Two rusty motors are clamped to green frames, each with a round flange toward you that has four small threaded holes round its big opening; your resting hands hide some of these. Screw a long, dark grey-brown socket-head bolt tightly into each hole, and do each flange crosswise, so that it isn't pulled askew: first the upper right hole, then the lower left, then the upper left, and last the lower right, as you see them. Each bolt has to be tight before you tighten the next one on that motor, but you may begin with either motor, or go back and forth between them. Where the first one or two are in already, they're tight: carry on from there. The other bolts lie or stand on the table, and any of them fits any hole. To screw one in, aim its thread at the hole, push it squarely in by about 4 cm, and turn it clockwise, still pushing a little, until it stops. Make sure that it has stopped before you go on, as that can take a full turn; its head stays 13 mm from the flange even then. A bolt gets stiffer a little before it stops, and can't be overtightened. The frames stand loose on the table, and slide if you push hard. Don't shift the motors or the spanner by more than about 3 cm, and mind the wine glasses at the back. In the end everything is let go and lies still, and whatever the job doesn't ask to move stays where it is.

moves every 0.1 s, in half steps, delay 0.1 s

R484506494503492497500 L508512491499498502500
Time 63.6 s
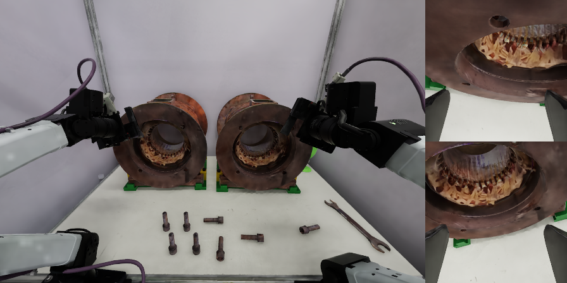C522 R564543375512517598592535483089 L425556397502531595594468508089

R467514490504486493500 L519524482496498505500
R427530474509468484500 L540554460492496509500
R395534465518454476500 L554574441490492512500
R375532455525444471486 L559594426486484517500
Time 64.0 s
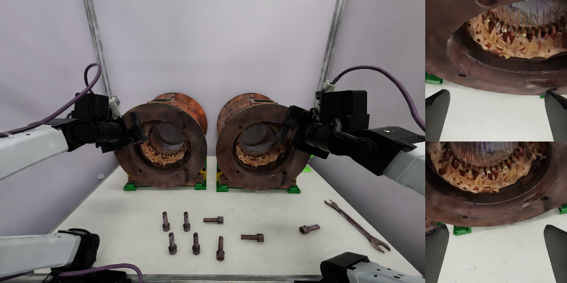C522 R556550373503519598595531492089 L430561393504534594596471506089

R372526455532442469486 L551602423484476518500
R369522458535442469489 L542606425484470521460
R368526460535442469500 L532606427487464521460
R372522461533444471500 L529608427486460522467
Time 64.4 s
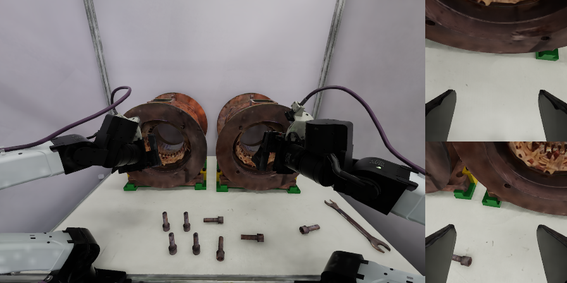C522 R534560364470512595595515528075 L446576380505542591598479504063

R375516461534444474500 L529608427489460522493
R400506472530456481500 L525602429492462522500
R419500477525464487500 L525584434498464517500
R449484485520476496500 L519548453506468508500
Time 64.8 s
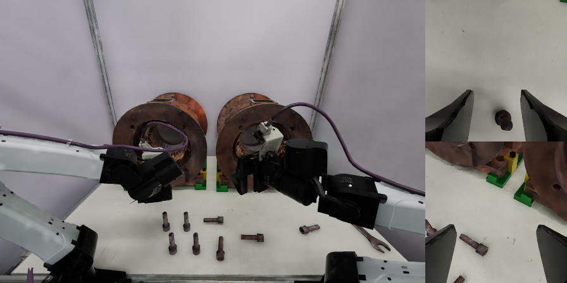C522 R517568358448511585585497553075 L456598367489554583599498514044

R469474489516484503500 L515520471510474501500
R482474493512490505500 L501494490514480496500
R487478494510492506500 L492482501513486498500
R488482492508492507500 L489476506513492501500
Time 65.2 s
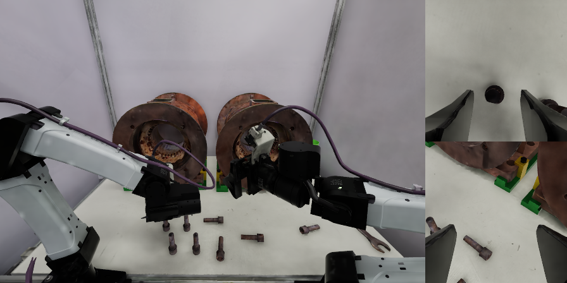C522 R513568357444509582582492557075 L461606361480556581597500524044

R488482492506492505500 L489476506510496504500
R491484492505494504500 L491476508510498506500
R494488495505496504500 L492476509510500506500
R497490497 L493480508510500506500
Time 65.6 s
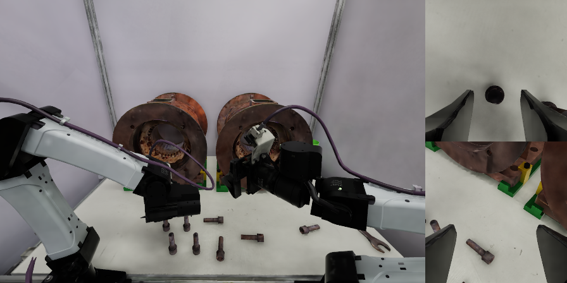C522 R512567356441506581580492559075 L460605361478555581596497527044

R500496500 L493488505506502505500
L494494500
R502504501
R502506501
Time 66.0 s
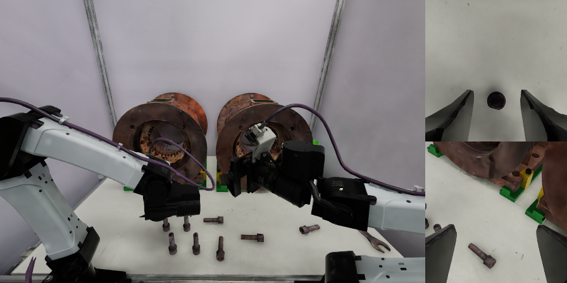C522 R512565356440504580580493560075 L459603361477551583596499527044

R502504501
R502504501
R502504501
R502504501
R502504501
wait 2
L507500482500508500500
L513502466499518502500
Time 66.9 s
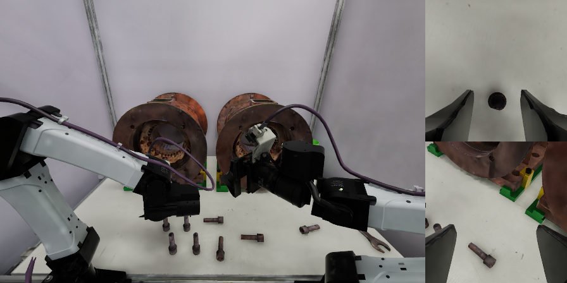C522 R512565356440504580580493560075 L459603361478551583596499527044

L523502430499534502500
L526504406499546502500
L515508410499542502500
L502510428499530504500
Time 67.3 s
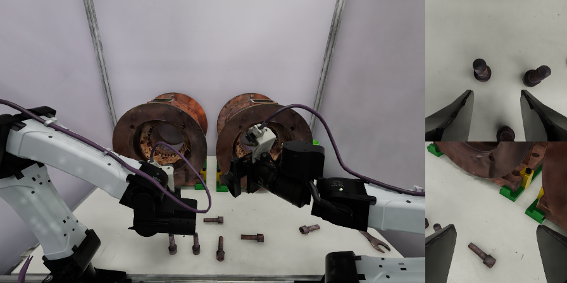C522 R512565356440504580580493560075 L466602350498551586600497504044

L488510465499510504500
L482510487
L481512497498496506500
L483512501498496506500
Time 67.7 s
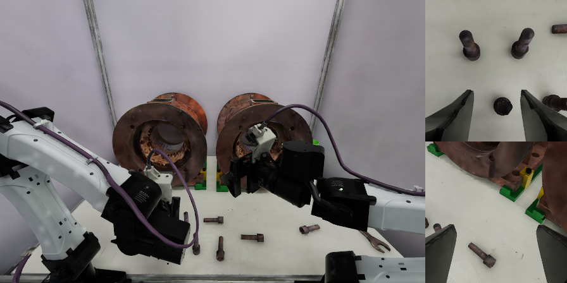C522 R512565356440504580580493560075 L468601343507550586600497494044

L484512500498496506500
L486512501498496506500
L487512499499496504500
L493510499
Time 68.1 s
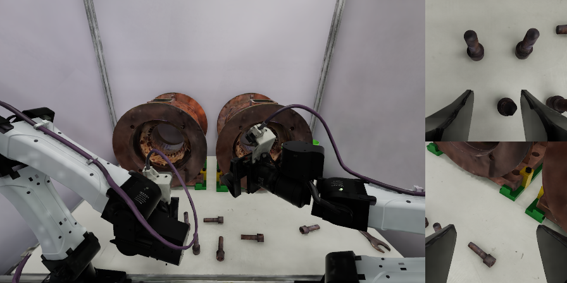C522 R512565356440504580580493560075 L466602343506550586600498495044

L496508499
hold
hold
hold
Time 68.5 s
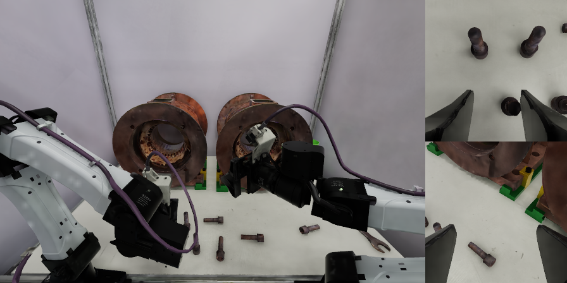C522 R512566356440504580580493560075 L466603343504551586600499496044

hold
L505496497497500500500
L511492491496500499500
L519490487
L530488484
L534500485498500493500
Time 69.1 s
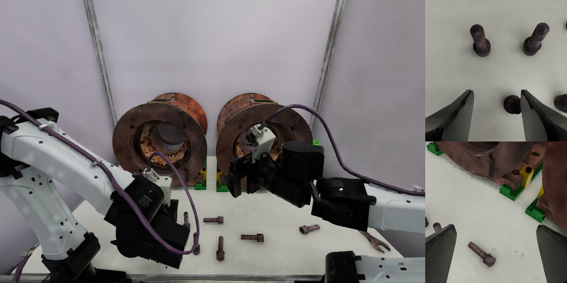C522 R512566356440504580580493560075 L465603342503552585600501496044

L529516485499502492500
L522526490499502492500
L522532493501502490500
L518538497501502493500
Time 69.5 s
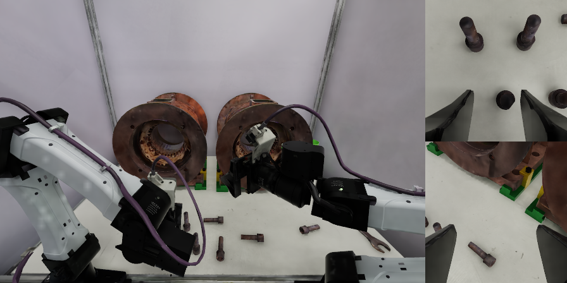C522 R512566356440504580580493560075 L467606341502552586600502496044

L518538497501502493500
L515530498499502492500
L515520498499502492500
L520506496501502490500
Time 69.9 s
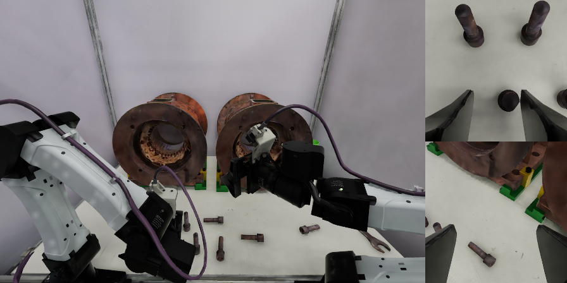C522 R512566356440504580580493560075 L467611341502551586600503496044

L522496496501502493500
L521494497501502493500
L521492497499502492500
L521490497499502492500
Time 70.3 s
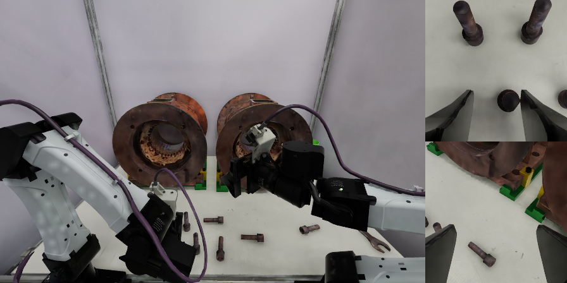C522 R512566356440504580580493560075 L467612341501551586600503496044

L521490497499502492500
L521490497499502492500
L521490497499502492500
L521492497499502492460
L518492497501502493460
L511494499501502496469
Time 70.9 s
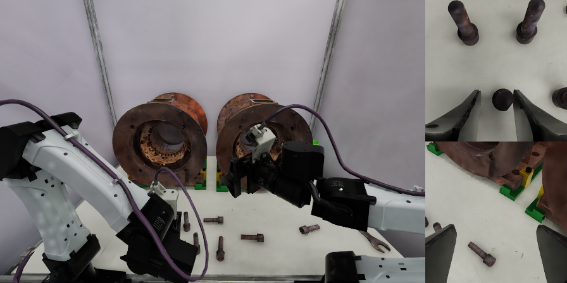C522 R512566356440504580580493560075 L469612341503552585600501496022

L503496500501502498487
L503494500501502498487
L502494501501502498487
L502494501
L502496501
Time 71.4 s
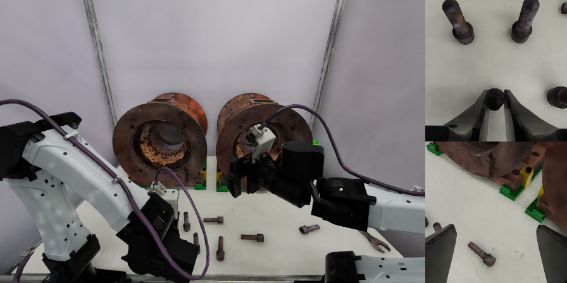C522 R512566356440504580580493560075 L470612341504552585600499496013

hold
hold
L500484500
L499470502
L500436503
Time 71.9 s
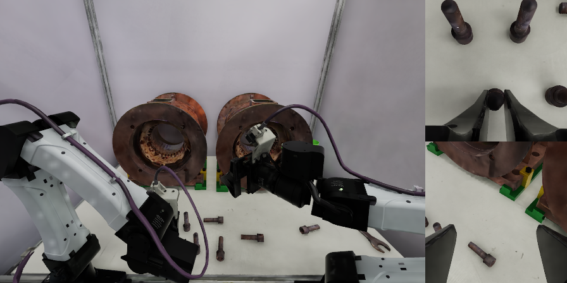C522 R512566356440504580580493560075 L470611340505552585600498496013

L496408505500498503490
L492400512485488505490
L486406519471478509490
L484434531442462505490
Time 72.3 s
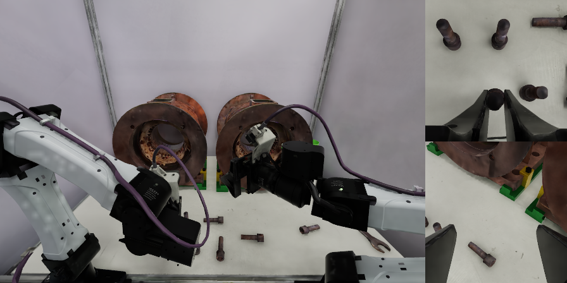C522 R512566356440504580580493560075 L474597340508555583600491497013

L485458532418456503490
L495474527400458487490
L508478518389464472490
L526480510390478452490
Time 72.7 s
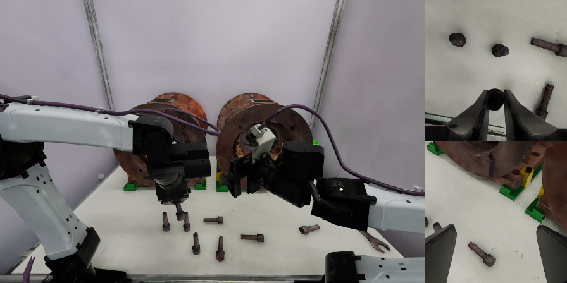C522 R512566356440504580580493560075 L474585351494578562595486528013

L544476507393486434490
R489496498504496495500 L565464511407498412490
R477492496508494494500 L585446521422504392490
R454480492519486487500 L605422538445512378490
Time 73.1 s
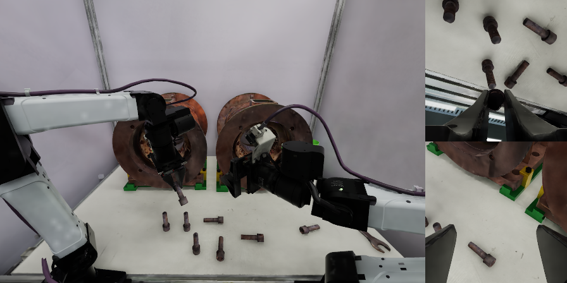C522 R512566356440505580580492560075 L473581359510597523583479552013

R432468486527478484500 L617402554464516368490
R434456488530478487500 L611406549482520384490
R443442490529482494500 L598418540490520401490
R463434494524488503500 L574444519494520431490
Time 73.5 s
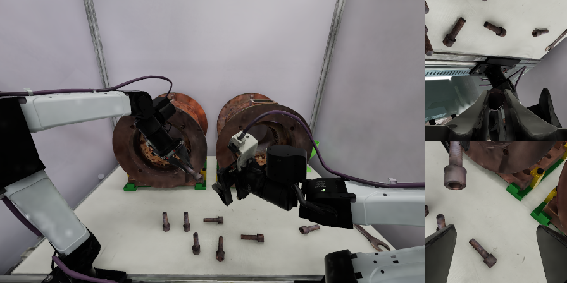C522 R504570355435509575572478566075 L482571368554583510564451559013

R476430495519492509500 L554458505495518451490
R484440497514494512500 L538470499493514465490
R487452497511496509500 L528480498492510472490
R488458495508496509500 L524484500493510475490
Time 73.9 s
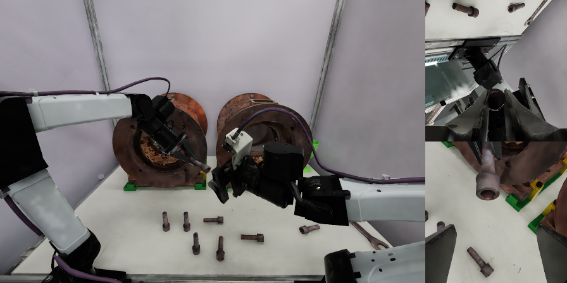C522 R501567355432506573570474566075 L487567370567574507558441556013

R490460496508496509500 L521486500493508478490
R490464496506496508500 L520486499493508481490
R494474498505498507500 L518484494494508482490
R497486497 L515484492495506485490
